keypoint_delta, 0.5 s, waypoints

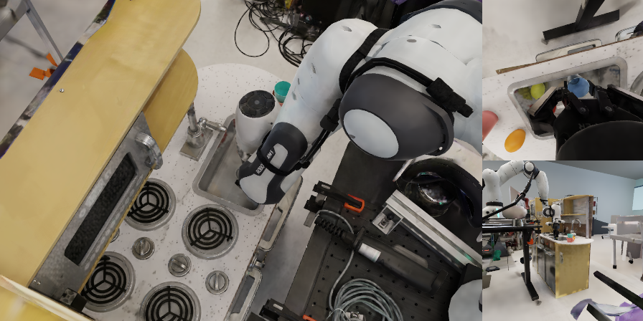R 40 1056 471, 4 100 -3, -58 0 -81, 49. Camera 1045, 0 89 45, 100 0 0

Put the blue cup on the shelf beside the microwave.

R461492517477500465519500535
